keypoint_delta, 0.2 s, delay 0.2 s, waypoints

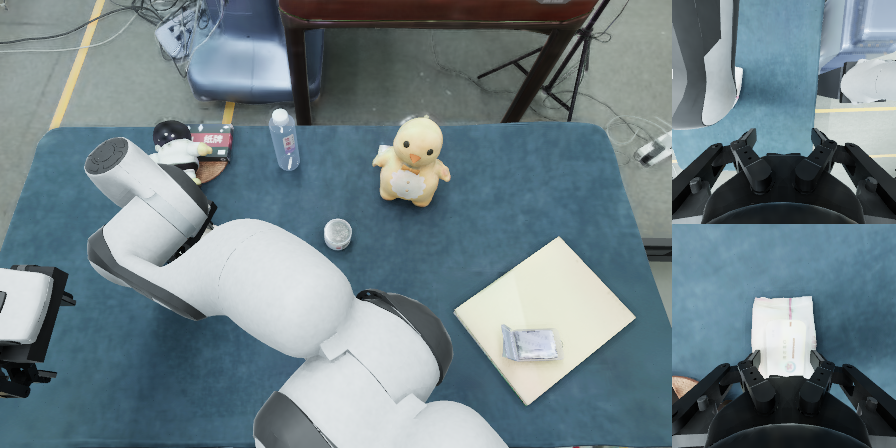R -292 818 306, 10 99 -4, -35 0 -94, 76. L -364 548 73, -2 100 -3, 0 -3 -100, 85. Camera 851, 0 92 39, 100 0 0

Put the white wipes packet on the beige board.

R502498498499500496502500504 L499501499
